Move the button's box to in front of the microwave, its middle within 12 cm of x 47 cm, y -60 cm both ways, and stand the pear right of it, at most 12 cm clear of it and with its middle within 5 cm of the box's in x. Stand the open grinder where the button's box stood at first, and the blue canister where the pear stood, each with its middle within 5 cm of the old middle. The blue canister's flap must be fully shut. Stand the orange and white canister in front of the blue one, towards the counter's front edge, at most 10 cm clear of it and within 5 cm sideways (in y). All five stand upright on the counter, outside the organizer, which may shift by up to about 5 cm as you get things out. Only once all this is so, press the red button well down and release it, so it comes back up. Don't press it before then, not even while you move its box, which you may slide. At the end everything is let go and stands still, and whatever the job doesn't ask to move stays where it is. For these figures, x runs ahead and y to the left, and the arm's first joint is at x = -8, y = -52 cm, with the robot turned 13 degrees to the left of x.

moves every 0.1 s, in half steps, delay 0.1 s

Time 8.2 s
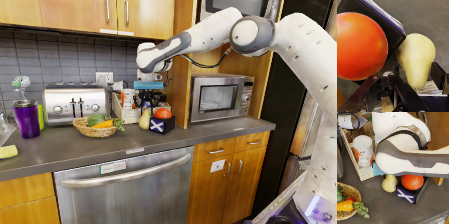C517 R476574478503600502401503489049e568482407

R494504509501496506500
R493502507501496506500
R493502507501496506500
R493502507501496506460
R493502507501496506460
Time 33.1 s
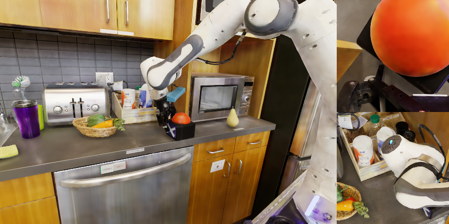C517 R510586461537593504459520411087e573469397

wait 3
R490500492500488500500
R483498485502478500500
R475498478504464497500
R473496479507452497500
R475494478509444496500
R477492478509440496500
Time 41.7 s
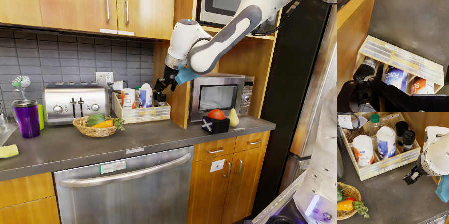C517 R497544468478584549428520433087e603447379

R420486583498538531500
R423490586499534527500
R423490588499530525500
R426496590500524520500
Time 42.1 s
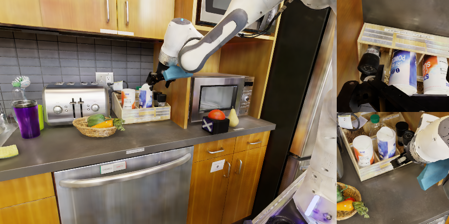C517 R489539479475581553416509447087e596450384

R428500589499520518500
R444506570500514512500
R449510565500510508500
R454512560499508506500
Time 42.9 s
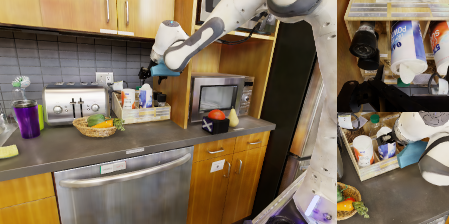C517 R477537496473579555410499457087e585458393

R477516527
R478516523
R481516520
R481516520
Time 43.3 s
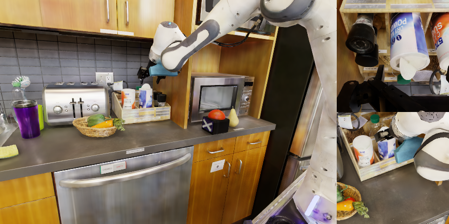C517 R475537500472578556410498457087e583460395

R483516518
R484516513
R487516509
R488516502
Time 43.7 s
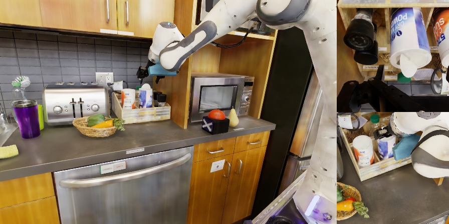C517 R474537503472578556410498457087e582462397

R492516500
R492516500
R494516499
R494514499
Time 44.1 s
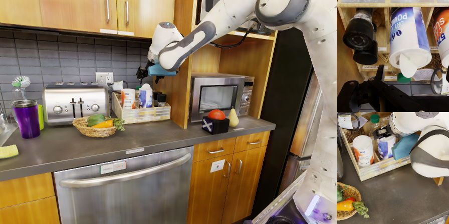C517 R473537503473578556410499457087e581462397

R494510501
R496504501
hold
hold
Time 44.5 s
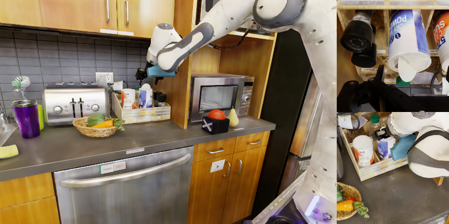C517 R473539503474579555410500457087e580464398

hold
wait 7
R500522508
R496542519
R490564532
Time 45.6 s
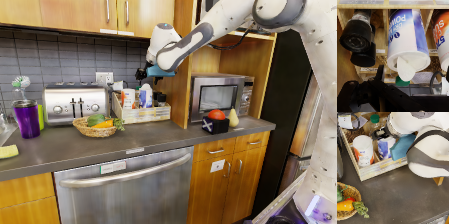C517 R472539503474579555410500457087e580464398

R482578544
R473568552
R466552557505498505500
R467532553505498505500
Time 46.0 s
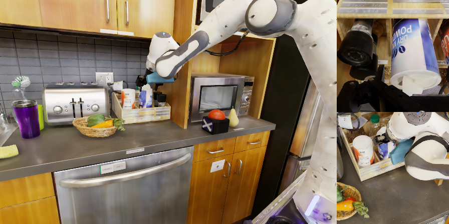C517 R473549507476581554409501458087e576468401

R468518547505498505500
R473508538505496505500
R477504531503496506500
R482504524503498506500
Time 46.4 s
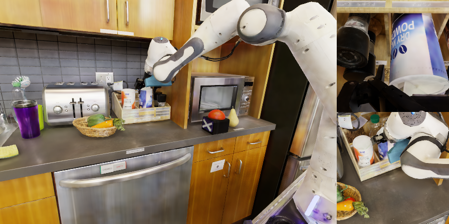C517 R470552511476580555409502458087e573473404

R485504519
R489504514
R488504512
R490504512503498504460
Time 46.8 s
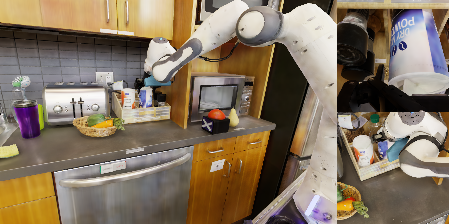C517 R469553512476580555409501458087e573475405

R490502512501498504460
R491502508501498504460
R495502505500498502460
R498506500500498502460
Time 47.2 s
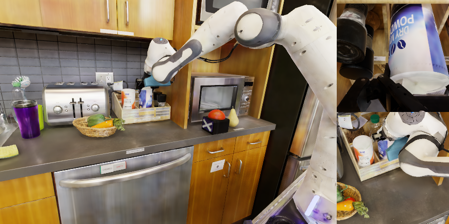C517 R468552514474579556410500457070e573475405

R498506498500498500460
R499506496500500500460
R499506496
R499506496
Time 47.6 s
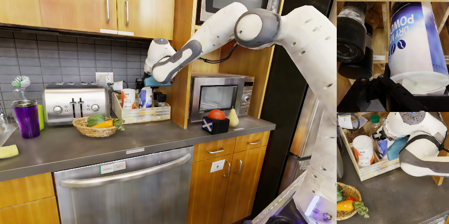C517 R468552514473579556410500457070e573476406

R499506496
R499506496
R499482496
R501458496
R501432496
R504406497
R508382500
R513366502
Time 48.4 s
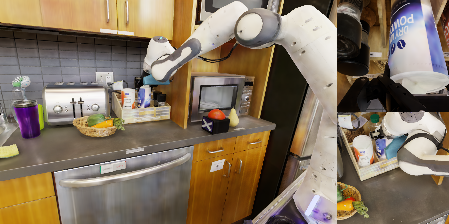C517 R466549514473579555410499456070e573475406

R516368499
R518376497
R519406494
R519434494
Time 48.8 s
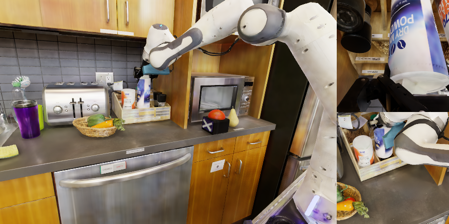C517 R466536515472578556410499457070e574473405

R517452495
R517462495
R518462497
R516464497
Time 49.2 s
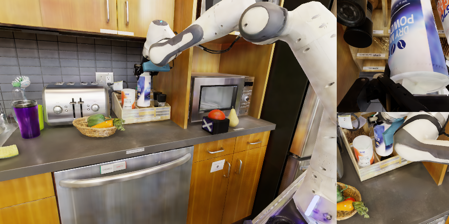C517 R466533515473579556410500457070e575472404

R513470495
R507482497
R503496495
R502508498
